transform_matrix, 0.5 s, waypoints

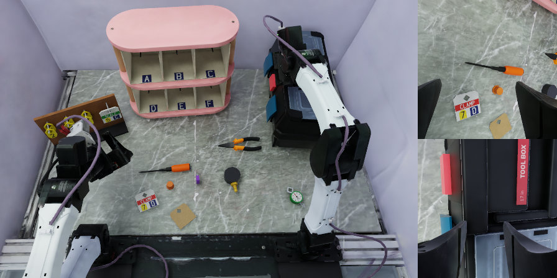R 492 -280 225, 64 -27 -72, -8 -96 28, 42. L 231 261 168, 77 -15 -62, 22 -85 48, 87. Camera -185 13 961, 52 -3 -85, -2 -100 2
right matrix: 0.760 -0.083 0.644 0.492 0.123 -0.956 -0.268 -0.280 0.638 0.282 -0.716 0.225; gripper: 0.042
left matrix: 0.595 0.220 0.773 0.231 0.508 -0.848 -0.150 0.261 0.623 0.482 -0.616 0.168; gripper: 0.087

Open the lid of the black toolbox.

right matrix: 0.768 -0.058 0.638 0.489 0.115 -0.967 -0.226 -0.266 0.630 0.247 -0.736 0.230
left matrix: 0.595 0.219 0.774 0.231 0.508 -0.848 -0.150 0.261 0.623 0.482 -0.616 0.168
